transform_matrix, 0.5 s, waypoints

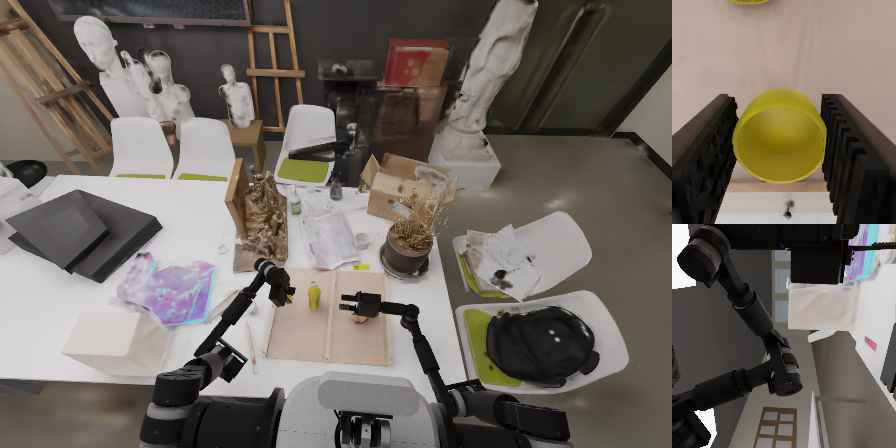R 481 41 252, 1 100 7, 0 7 -100, 80. L 541 284 119, 0 -29 -96, -100 0 0, 30. Camera -55 58 1410, 63 3 -78, 8 -100 3
right matrix: 1.000 0.004 0.010 0.481 -0.011 0.067 0.998 0.041 0.003 -0.998 0.067 0.252; gripper: 0.080
left matrix: 0.003 -1.000 -0.001 0.541 -0.957 -0.002 -0.291 0.284 0.291 0.002 -0.957 0.119; gripper: 0.030

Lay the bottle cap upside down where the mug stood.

right matrix: 1.000 0.003 0.010 0.481 -0.010 0.066 0.998 0.041 0.002 -0.998 0.066 0.252
left matrix: -0.006 -1.000 -0.004 0.560 -1.000 0.006 0.002 0.305 -0.002 0.004 -1.000 0.040; gripper: 0.020
